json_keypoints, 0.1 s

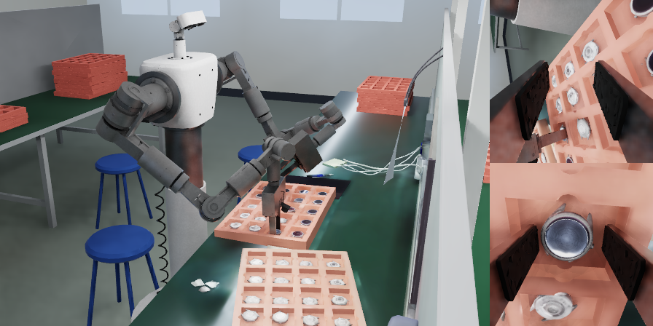R 397 -103 38, 5 0 -100, 5 -100 0, 51. L 335 166 149, -62 -54 -57, 29 52 -80, 34. Camera 851 -1681 888, -32 88 -34, 94 34 0
{"right": {"points": [391.4, -102.4, 157.6, 395.3, -67.1, 37.5, 398.7, -138.2, 37.9]}, "left": {"points": [408.7, 230.5, 217.9, 342.5, 180.0, 127.4, 326.8, 151.8, 170.8]}}

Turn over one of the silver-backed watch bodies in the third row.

{"right": {"points": [389.0, -103.1, 189.7, 393.5, -67.2, 69.9, 397.0, -138.0, 69.8]}, "left": {"points": [408.7, 230.4, 217.9, 342.5, 180.1, 127.2, 326.8, 151.7, 170.8]}}
